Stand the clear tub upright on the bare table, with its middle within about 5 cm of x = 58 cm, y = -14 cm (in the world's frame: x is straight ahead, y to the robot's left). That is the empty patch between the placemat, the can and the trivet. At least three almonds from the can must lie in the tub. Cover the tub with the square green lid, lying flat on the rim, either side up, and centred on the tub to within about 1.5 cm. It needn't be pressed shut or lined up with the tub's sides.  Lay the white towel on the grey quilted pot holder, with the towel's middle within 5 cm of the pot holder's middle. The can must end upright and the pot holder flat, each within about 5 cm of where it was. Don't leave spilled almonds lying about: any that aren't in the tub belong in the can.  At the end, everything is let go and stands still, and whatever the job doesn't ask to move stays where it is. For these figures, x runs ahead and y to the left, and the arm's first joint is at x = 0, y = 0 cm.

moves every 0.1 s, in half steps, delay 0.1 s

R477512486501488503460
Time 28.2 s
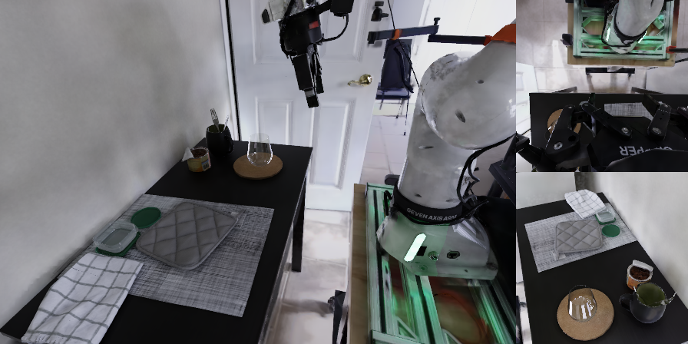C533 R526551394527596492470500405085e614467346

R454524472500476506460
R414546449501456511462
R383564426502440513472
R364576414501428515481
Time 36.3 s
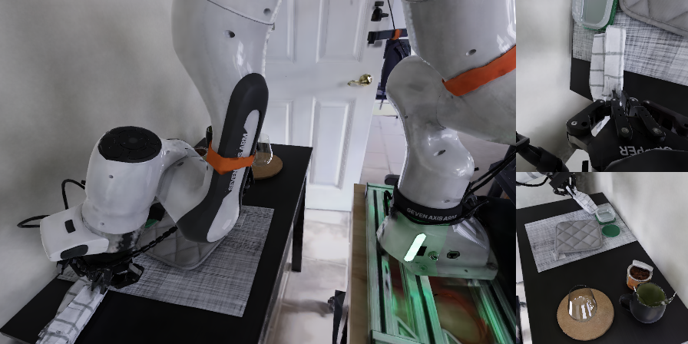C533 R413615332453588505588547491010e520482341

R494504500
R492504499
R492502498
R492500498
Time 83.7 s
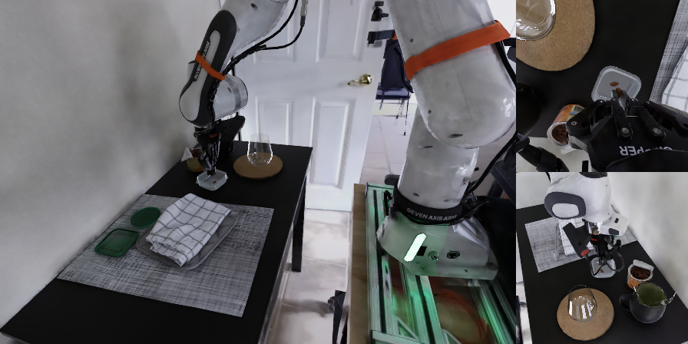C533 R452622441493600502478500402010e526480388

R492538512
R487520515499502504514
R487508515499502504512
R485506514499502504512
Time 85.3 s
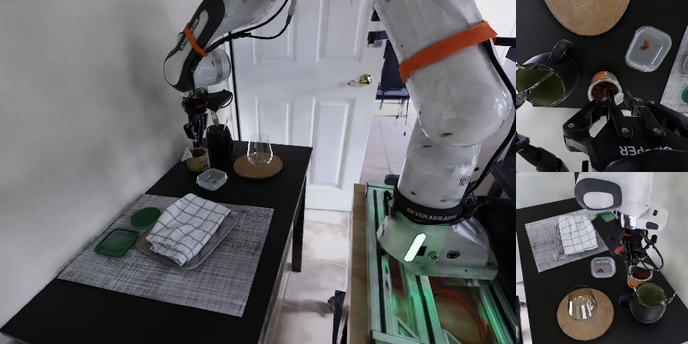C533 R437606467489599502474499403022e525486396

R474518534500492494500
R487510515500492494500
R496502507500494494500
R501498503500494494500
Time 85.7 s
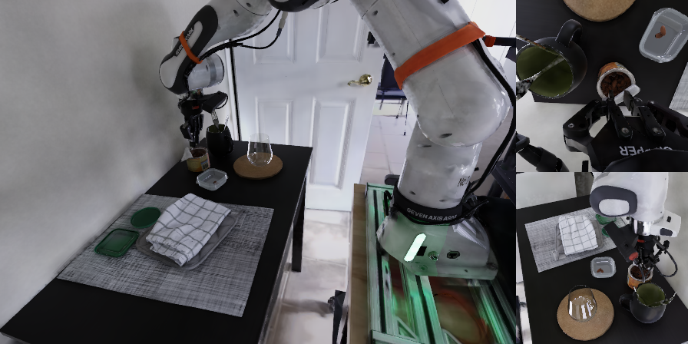C533 R433609472489599503474500403022e521493400

R504498501500494494500
R506500502500494494500
R505502504
R503504503
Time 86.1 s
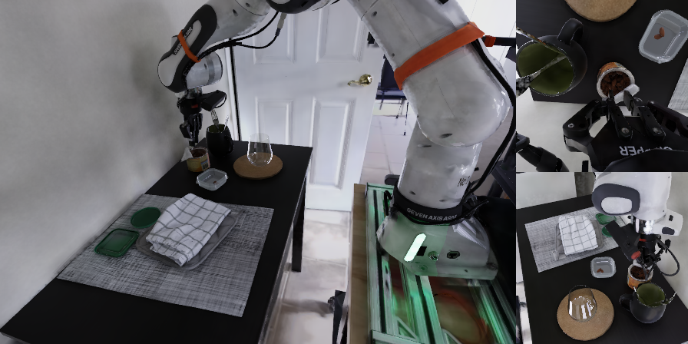C533 R433608472491600501476499403022e521493400

R501504503
hold
hold
hold
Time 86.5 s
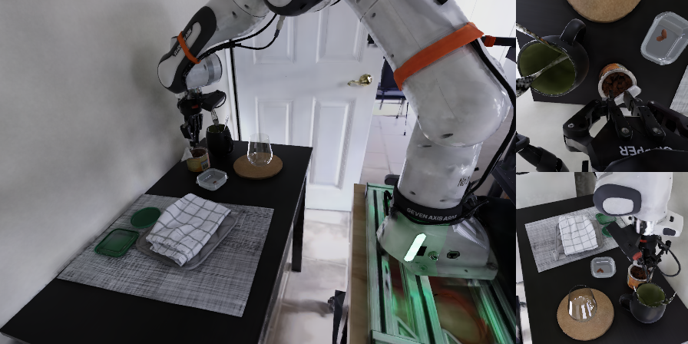C533 R433609473492600502477500403022e520494400

hold
hold
hold
R505518497499508502494
R508538496499514502494
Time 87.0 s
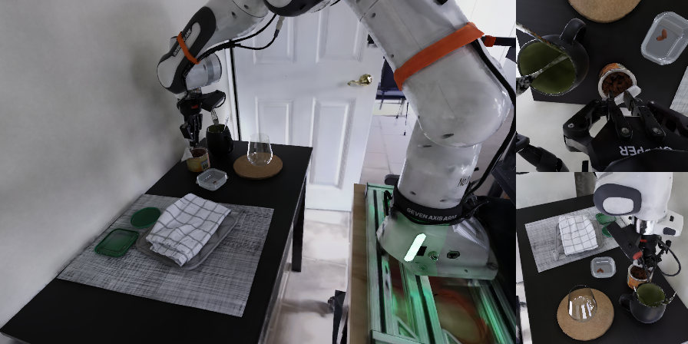C533 R433609473492600502478500403022e520495400

R506556496499514502500
R501566496499512502500
R492568498501508504500
R486564498503508505500
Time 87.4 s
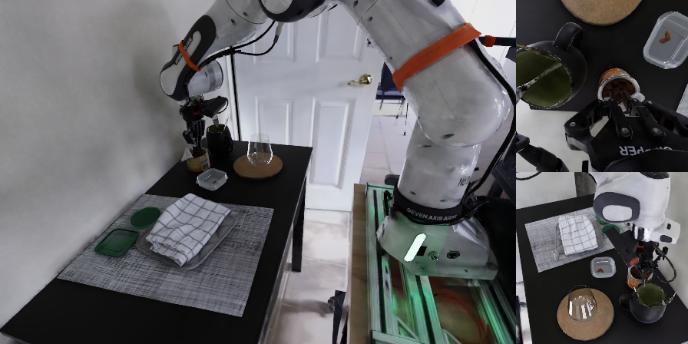C533 R435616472494600501475500403016e519497401

R482550498502506507500
R482538498502506507500
R481528500500508506500
R483524501500508506500
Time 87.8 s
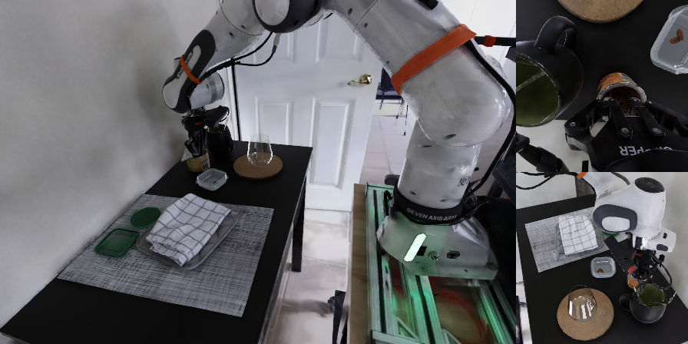C533 R435623472495600502475501403016e517501401

R487518502500508506500
R490514499500506506500
R492514498500506506500
R497514497500506506500
R497516497500506506483
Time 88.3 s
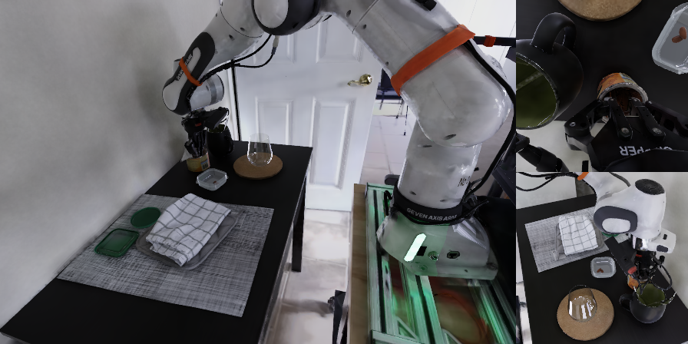C533 R435624472495600502475501403016e517501402

R497516497500506506483
R497516497500506506486
R497516497500506506489
R497516497500506506489
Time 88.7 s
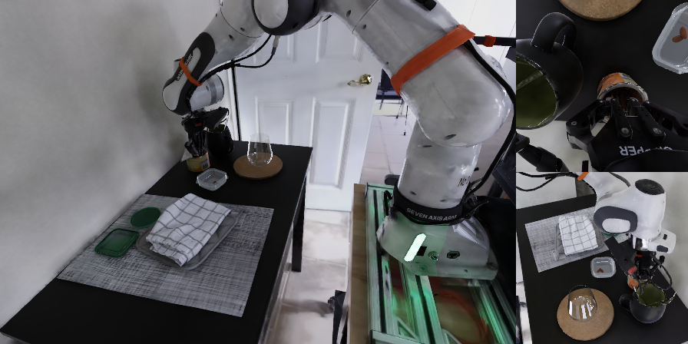C533 R435624472494600502475501403010e516501402

R497516495500506506489
R501498498499506504490
R504480501499504504490
R506452502
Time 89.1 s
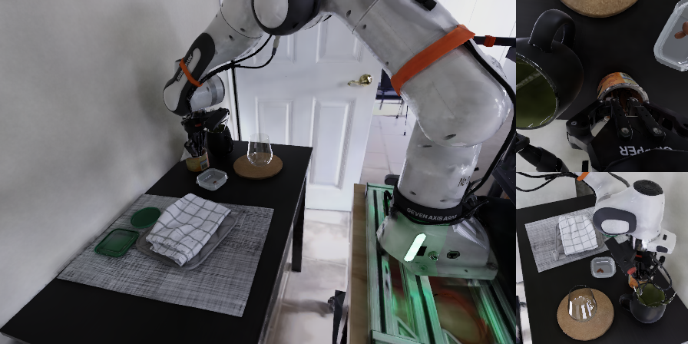C533 R434624473493600503473501404010e517501402

R506426502
R506406500
R508396496
R514416490
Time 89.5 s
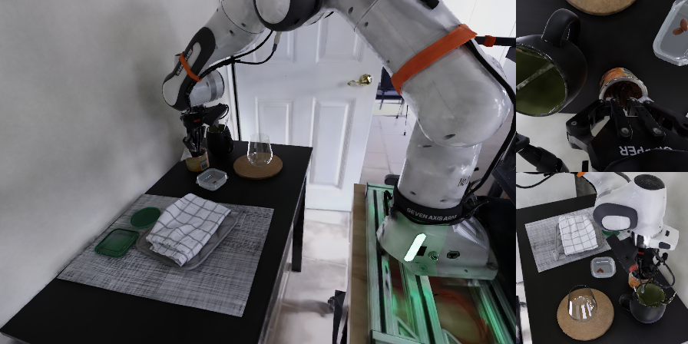C533 R433619474491599504473502404010e518499401

R519440487495502496490
R521462488495502496490
R520474490496502494490
R518478491
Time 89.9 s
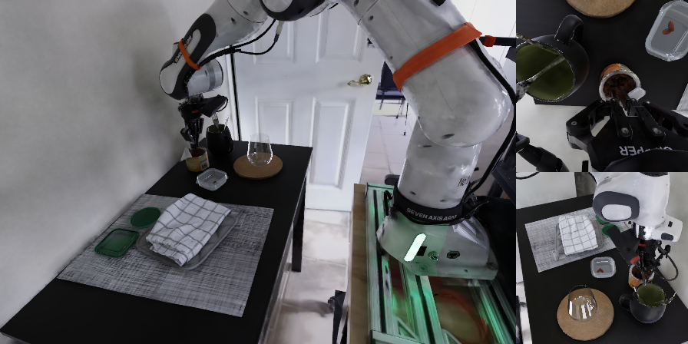C533 R433613474490599504472501404010e519496400

R516476490
R513476494
R510480495
R507488498
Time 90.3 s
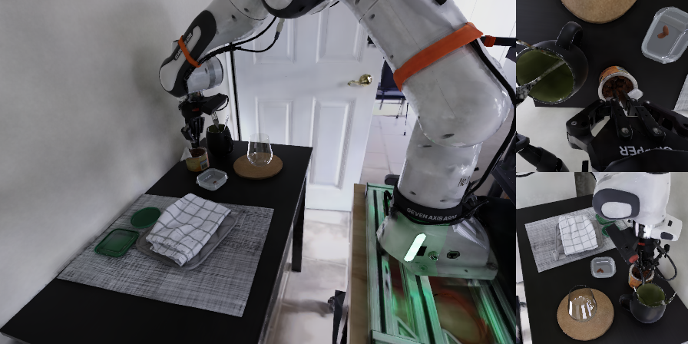C533 R434611473492600502472500404010e520495400

R504496499
R504502501
R501506503
R499506502
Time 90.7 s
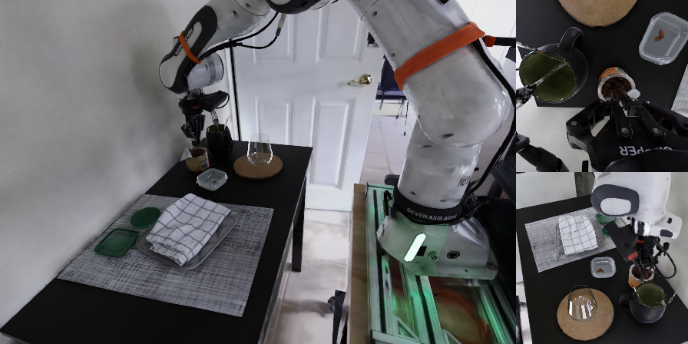C533 R435609473492600502472500404010e521493399

R497504503
R495502503
R495502503
R495502503
R495502503
R495502503
R509504473
R524506447499500497490
R548508398498500493490
R567504358499500491490
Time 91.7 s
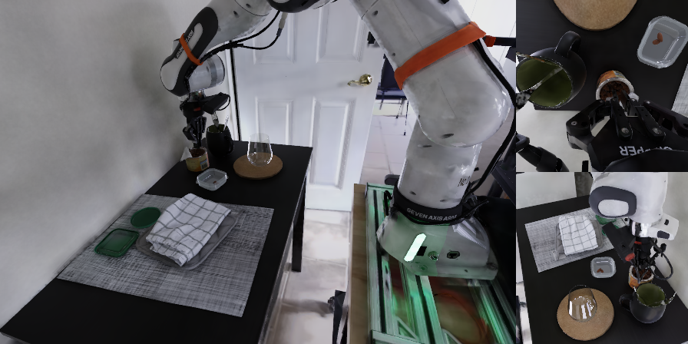C533 R437611470494600501472499404010e521492398

R576508338499498491490
R584512334499498489490
R571542378500500494490
R555572423
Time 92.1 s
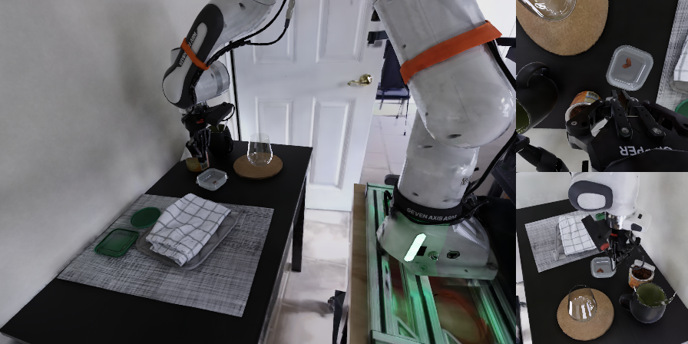C533 R445615449499600499472499404010e523484391

R536580468
R520578490
R506554500
R497530503
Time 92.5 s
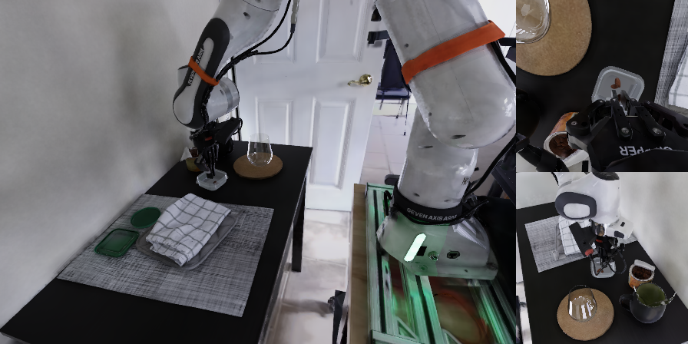C533 R451625441501600500472500404010e523484389

R492512504501502503514
R491502503499502502513
R491500503499502502513
R491500503499500502506
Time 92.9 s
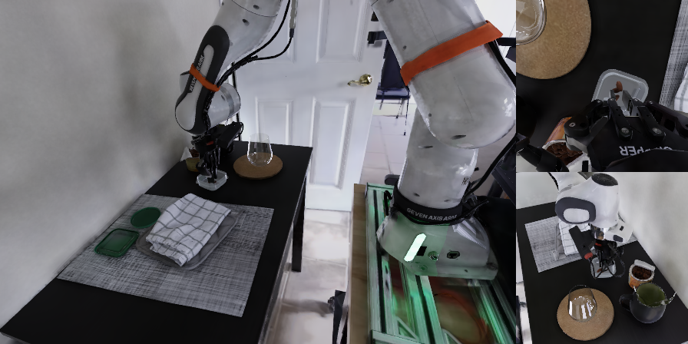C533 R451628441501600500472500404021e522485389

R491500503
R493502502
R496504501
R498506499
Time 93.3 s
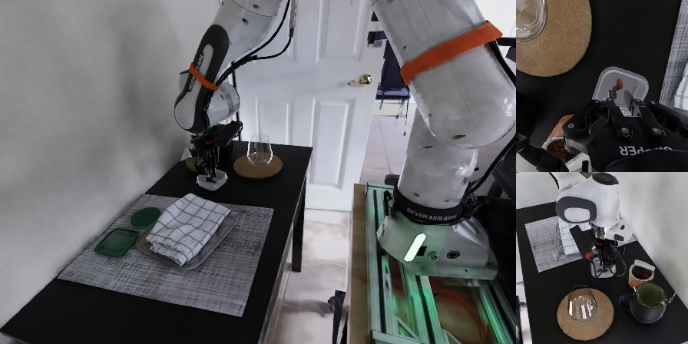C533 R450627442501600500472501404023e522485389

R498506499
hold
hold
hold
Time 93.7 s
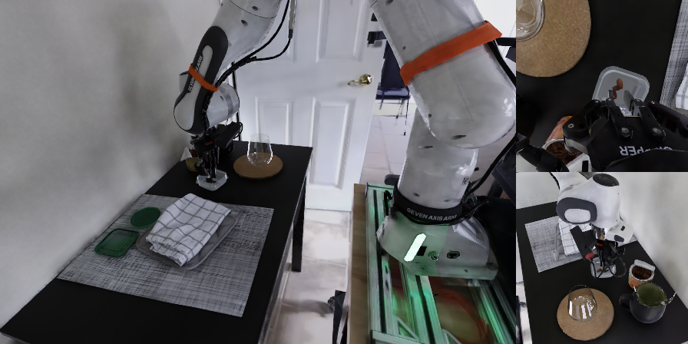C533 R450628442501600500471500404023e521486390

hold
hold
hold
R503468499
R503440499
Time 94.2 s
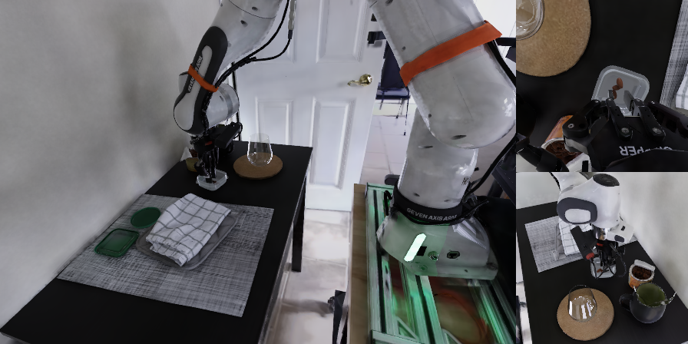C533 R450628442501600500472500404023e521486390

R479418468501500503516
R462402435501500503516
R438422393501500503514
R423448363501500503505
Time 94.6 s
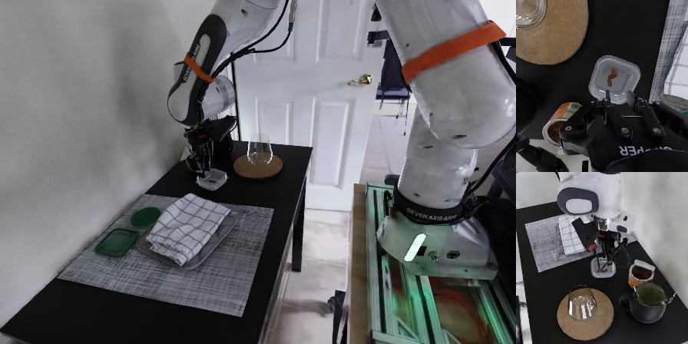C533 R444620439497600501473500404037e523483387

R419474349
R418492351504502501500
R415496361
R409498372508502502500
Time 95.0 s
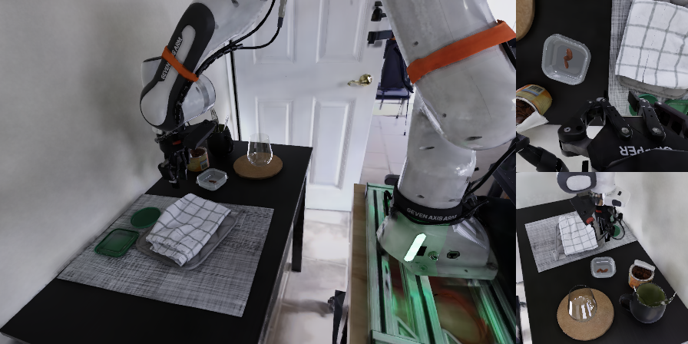C533 R430615416494600499475498403040e521481379

R401502377508502502500
R398506380508502502500
R396510380510504503500
R394510379510504503500
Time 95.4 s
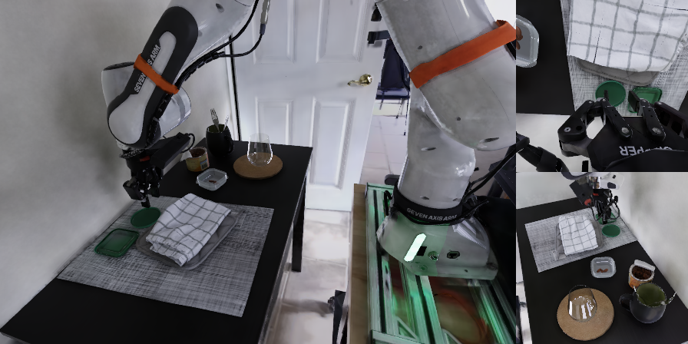C533 R415614395490600500476498403040e516484371

R399510383508504502500
R401510390508502502500
R420508415508504501500
R436508439509504499500
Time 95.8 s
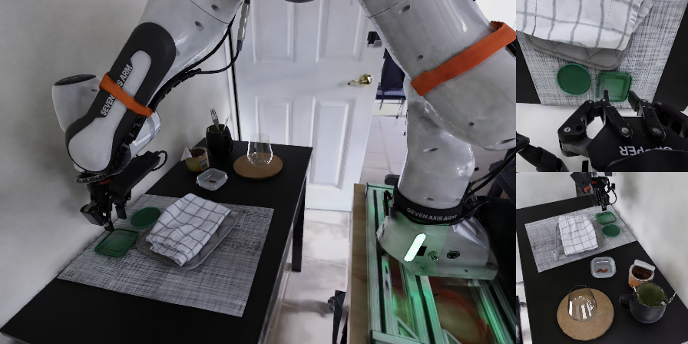C533 R400615375486599501477498403040e510490364

R461506472508504496500
R478504495508504496500
R492502510508504496500
R499500515508506496500
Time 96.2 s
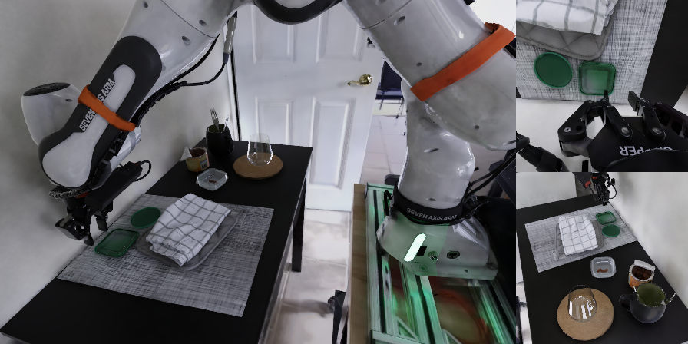C533 R393616367485599501478498403040e507495361

R504500514508506496500
R504500514508506496500
R503500509506504496500
R503500505
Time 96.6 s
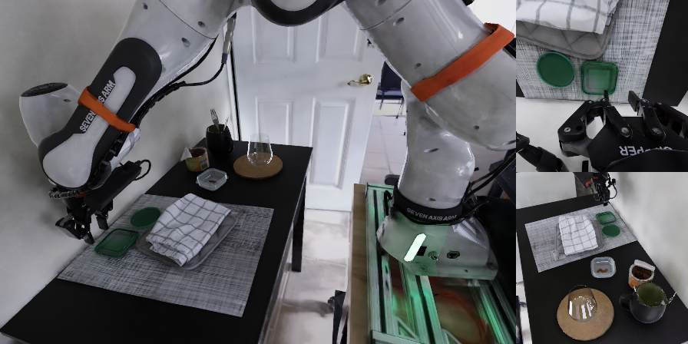C533 R393616369486599503476500403040e507496361

hold
hold
hold
hold
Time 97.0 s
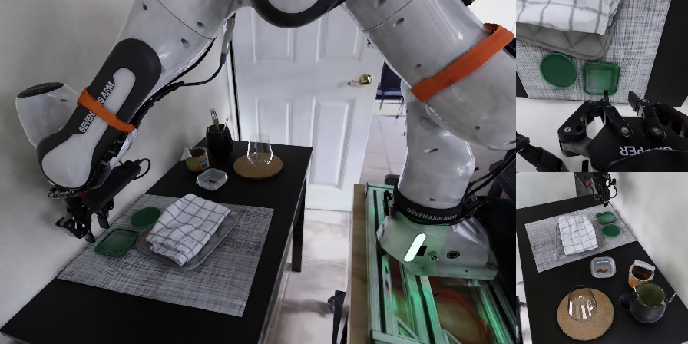C533 R394616369488599504475501403040e506496360

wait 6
R503522497
R506546494499502502500
R506568494
R502580492
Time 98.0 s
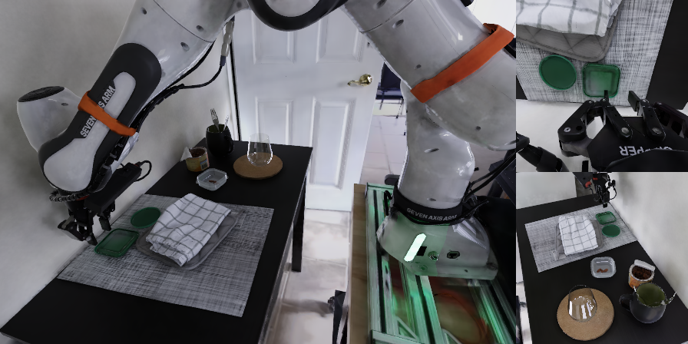C533 R395619369489599505475502403040e506497360

R498572493
R491558495
R486540498
R484526499
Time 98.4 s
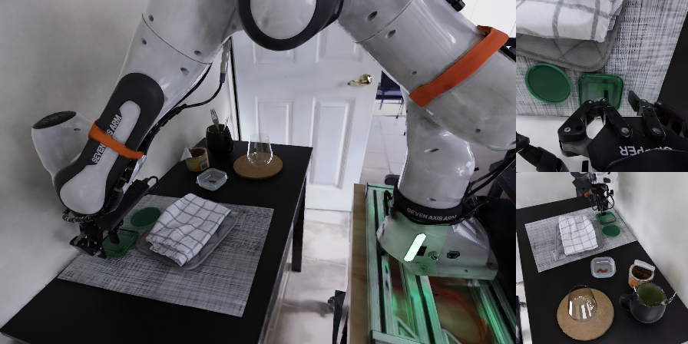C533 R396629369490599505475502403040e503502360

R484514499
R486506498
R488504498
R490504499
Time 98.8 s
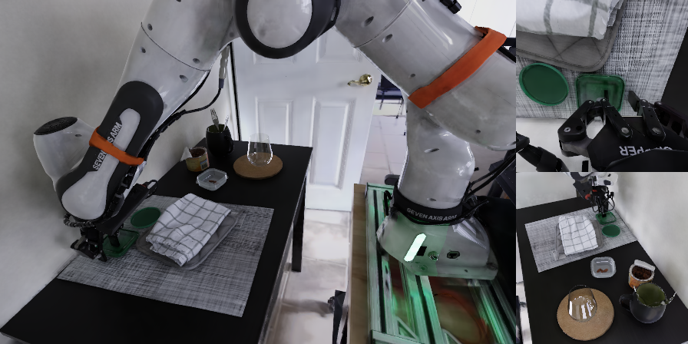C533 R395631369489599505475502403040e502504360

R490506499498502506460
R490506499498502506460
R492506498499502504462
R497510497499500502472
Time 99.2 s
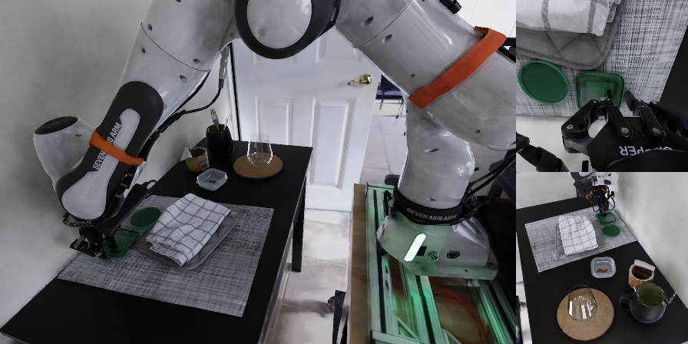C533 R394631369488599505474502403023e502504360

R501510496498500499481
R503510497498500499486
R505478497498500499486
R508446496498500499486
R526418523498504499490
R545390548498508499490
